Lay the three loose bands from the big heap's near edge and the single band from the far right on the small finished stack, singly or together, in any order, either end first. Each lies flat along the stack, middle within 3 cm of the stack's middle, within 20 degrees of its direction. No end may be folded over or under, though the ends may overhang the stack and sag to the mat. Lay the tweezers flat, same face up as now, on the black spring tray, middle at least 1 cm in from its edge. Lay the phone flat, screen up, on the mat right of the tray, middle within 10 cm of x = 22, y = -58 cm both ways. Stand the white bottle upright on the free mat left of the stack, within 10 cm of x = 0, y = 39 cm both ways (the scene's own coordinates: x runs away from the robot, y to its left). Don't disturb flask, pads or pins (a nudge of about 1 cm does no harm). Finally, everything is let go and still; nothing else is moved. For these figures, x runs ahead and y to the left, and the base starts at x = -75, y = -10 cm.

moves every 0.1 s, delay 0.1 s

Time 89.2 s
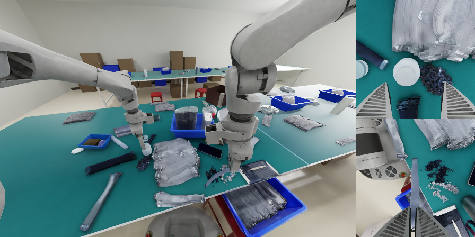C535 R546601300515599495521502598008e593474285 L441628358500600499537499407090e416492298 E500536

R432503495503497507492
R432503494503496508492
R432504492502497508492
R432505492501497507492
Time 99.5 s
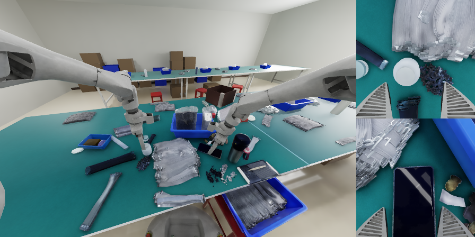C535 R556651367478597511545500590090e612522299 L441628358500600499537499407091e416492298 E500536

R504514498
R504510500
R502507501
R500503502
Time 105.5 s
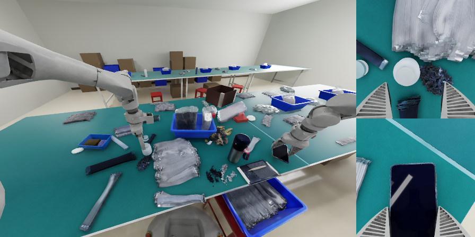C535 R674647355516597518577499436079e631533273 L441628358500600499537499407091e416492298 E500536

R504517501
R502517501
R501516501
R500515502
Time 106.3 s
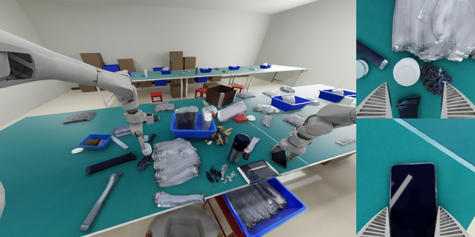C535 R675656354515597518576500436079e629538275 L441628358500600499537499407091e416492298 E500536

R499500503
R499499503
R499499503
R499499503
R499499502
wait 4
R500499501500500500522 L500506505
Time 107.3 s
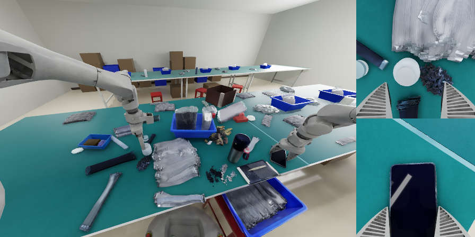C535 R675656355515597518576500436079e629538275 L441628358500600499537499407091e416493299 E500536

R501499500500500500522 L500511511
R501492500500500500515 L501518514
R500485500 L501524514
R500476497 L501528508
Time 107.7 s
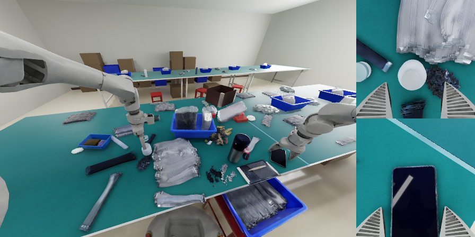C535 R674652356515597519576501435098e630536274 L440635363500600499538499407091e419497302 E500536

R501469495 L501528504
R501463497 L501528501
R501460497 L501527501
R501464497 L501522500
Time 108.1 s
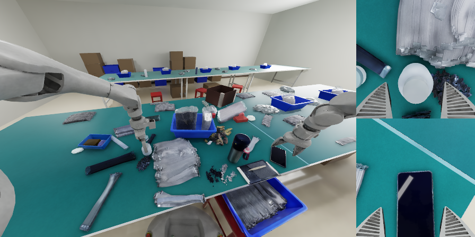C535 R674638356515597519576501435098e631531272 L440646364500600498538499407091e420503306 E500536

R501469497 L501517501e498515504
R501479496 L502509501e497510502
R500486497 L498505498
R500494496 L498501499
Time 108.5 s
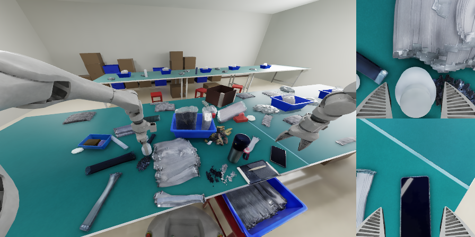C535 R675628356515597519576501435098e632527271 L441650364500600498537498407091e420507307 E500536

R500499496
R500501495
R500502495
R500502496
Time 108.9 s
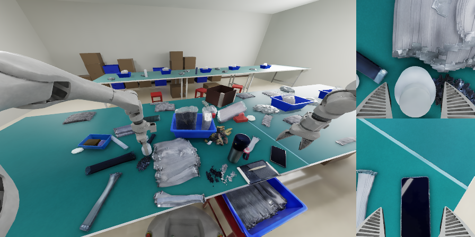C535 R675628356515597519576501435098e632527270 L441650364500600499537499407091e420507307 E500536

R500502497
R500502498
R499502498
hold
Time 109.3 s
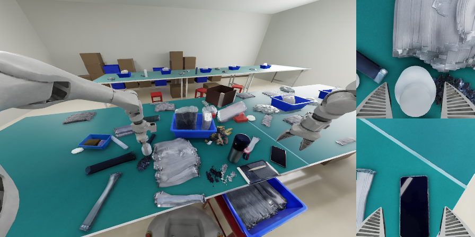C535 R675628355515597519576500435098e632527270 L441650364500600499537499407091e420507307 E500536

hold
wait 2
L500500501500500500495
L500500500500500500495
L500500500500500500492
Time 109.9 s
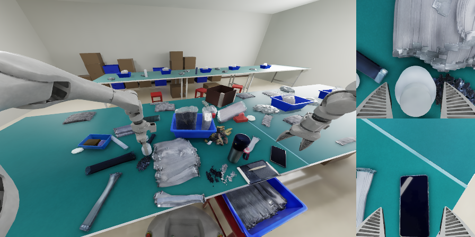C535 R675628355515597519576500436098e632527270 L441650364500600499537499407086e420507307 E500536

L500500500500500500492
L500500500500500500492
L500500500500500500492
L500500500500500500492
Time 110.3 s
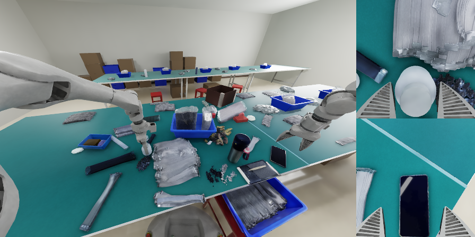C535 R675628355515597518576500436098e632527270 L441650364500600499537499407073e420507307 E500536

L500500500500500500492
L500500500499500500492
L500500500499500500495
L500500500500500500495
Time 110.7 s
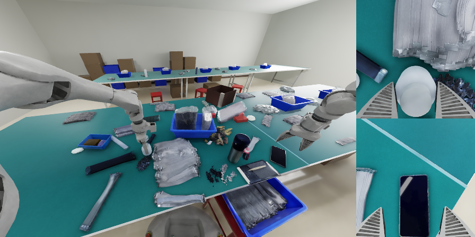C535 R675628355515597518576500436098e632527270 L441650364500600498537498407069e420507307 E500536

L500501500500500499506
hold
hold
hold
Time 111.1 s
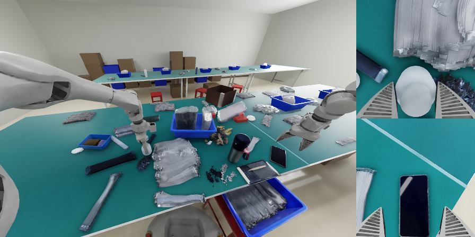C535 R675628355515597518576500436098e632527270 L441650364500600498537498407069e420507307 E500536

hold
L501491500
L500482500
L500470498
L498464495
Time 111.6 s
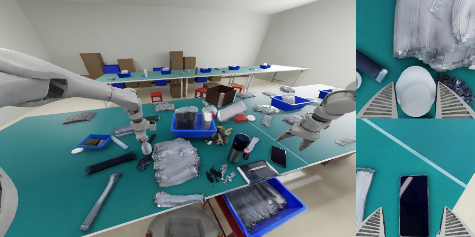C535 R675628355515597518576500436098e632527270 L441644363501600498537498407069e418504305 E500536

L500472478
L501483462
L502493448
L502498444e464503471
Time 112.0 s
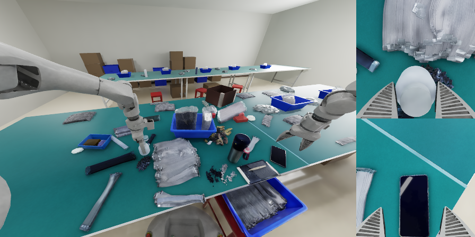C535 R675628355515597518576500436098e632527270 L442637350500600498537498407069e410498297 E500536

L502501440e464508470
L502502439
L502502440
L502501441
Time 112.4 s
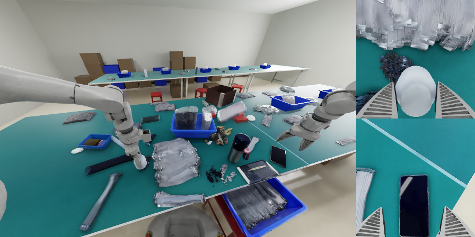C535 R675628355515597518576500436098e632527270 L442638326501600499537498407069e398501286 E500536

L502503448
L502505456e488505482
L501510470e496500493
L504510487
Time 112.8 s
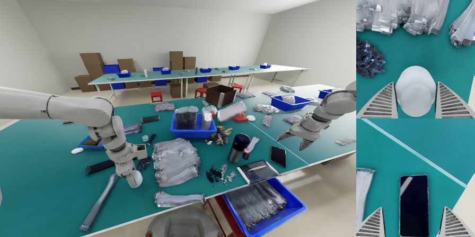C535 R675628355515597518576500436098e632527270 L442641307500600497537497407069e391504279 E500536

L503514494
L503517492
L502518496e510497514
L500517499e512494516
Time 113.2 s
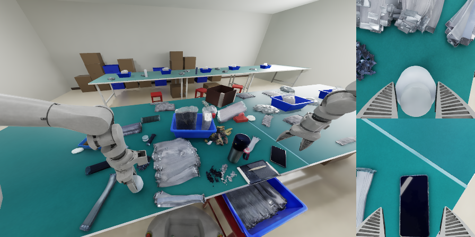C535 R675628355515597518576500436098e632527270 L443648304501600497538497407069e392505280 E500536

L501506504
L501501502
hold
hold
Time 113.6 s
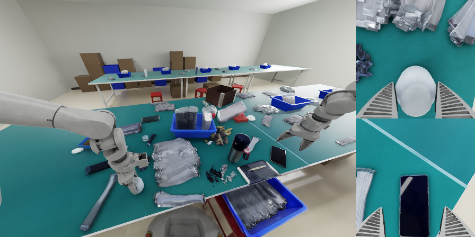C535 R675628355515597518576500436098e632527270 L443650306501600498537498407069e394504283 E500536

hold
L501500499500500500528
L500500500500500500528
L501500499500500500516
L501499499
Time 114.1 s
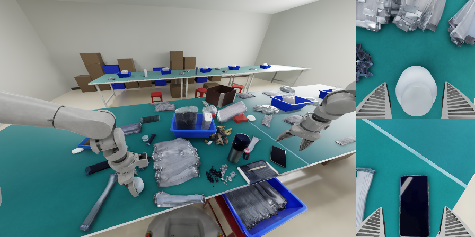C535 R675628355515597518576500436098e632527270 L443650305500600498537498407094e394504283 E500536

hold
hold
hold
L500492500
L499484500
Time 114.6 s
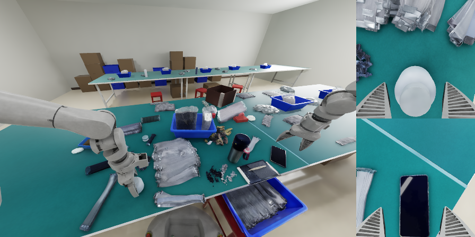C535 R675628355515597518576500436098e632527270 L443649305501600499537498407094e394503282 E500536

L498474500
L498467500e501476485
L496463504e502472483
L494461512
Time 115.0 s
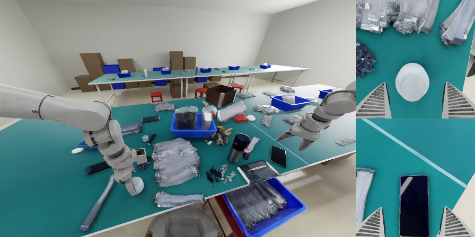C535 R675628355515597518576500436098e632527270 L443637305501600497537497407094e393497276 E500536

L485464520
L477468527
L477473528e504481486
L480477527e506482491
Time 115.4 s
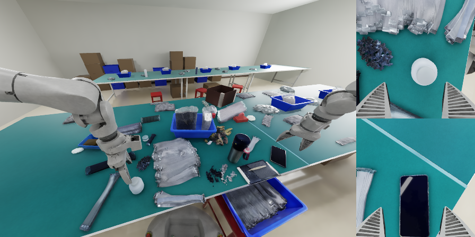C535 R675628355515597518576500436098e632527270 L437625312501600497537496407095e393489270 E500536

L486483524
L489489515
L494495507
L497498504
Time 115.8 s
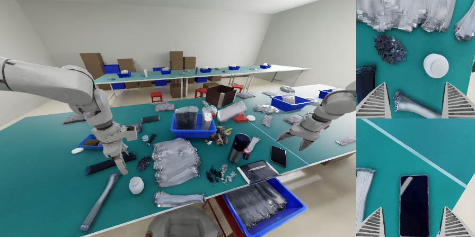C535 R675628355515597518576500436098e632527270 L433620318501600498537498407095e395485267 E500536

L499500502
L499500502
hold
hold
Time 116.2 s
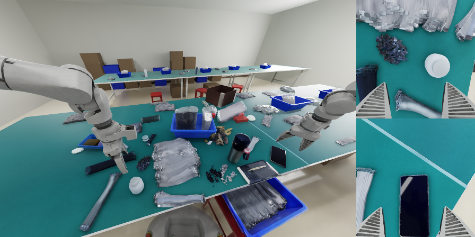C535 R675628355515597518576500436098e632527270 L433620319501600498537498407095e395485267 E500536

hold
hold
hold
hold
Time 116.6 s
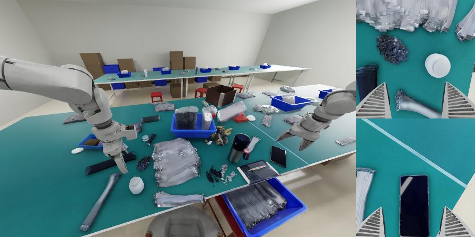C535 R675628355515597518576500436098e632527270 L432620319501600498537498407095e395485267 E500536

hold
hold
hold
hold
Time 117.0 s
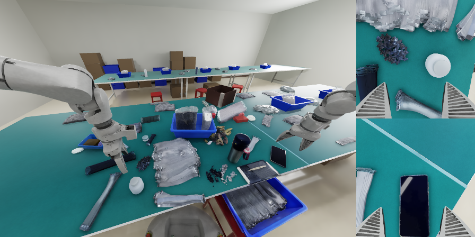C535 R675628355515597518576500436098e632527270 L432620319501600498537498407095e395485267 E500536

done
